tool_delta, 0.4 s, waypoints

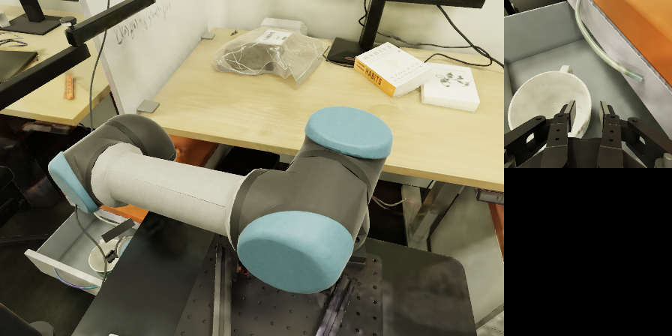R -417 930 570, -47 71 52, 74 -1 67, 30. Camera 1053, 0 71 71, 100 0 0

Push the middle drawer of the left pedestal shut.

R525478449530510504470
